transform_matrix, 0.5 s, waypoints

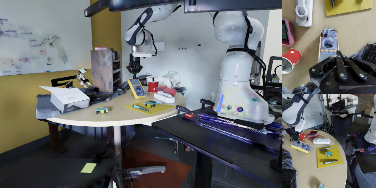R 702 9 151, 1 2 -100, 8 100 3, 1. Camera -335 761 304, 77 -60 -21, -62 -79 -1
matrix: -0.996 0.083 0.014 0.702 0.083 0.996 0.024 0.009 -0.012 0.025 -1.000 0.151; gripper: 0.001

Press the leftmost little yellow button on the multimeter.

matrix: -0.994 0.109 0.000 0.707 0.109 0.994 0.000 0.008 0.000 0.000 -1.000 0.142; gripper: 0.000
